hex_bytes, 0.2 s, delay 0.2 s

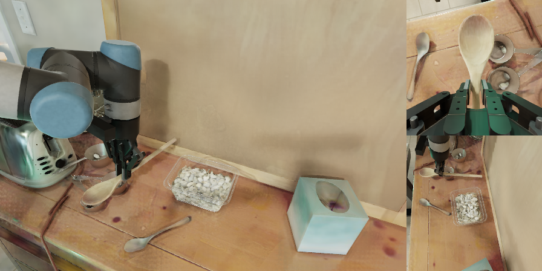R -180 438 461, -9 99 -13, -80 0 60, 16. Camera 547, 3 57 82, 100 -4 0

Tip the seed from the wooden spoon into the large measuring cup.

7C27F995882080E765FEF
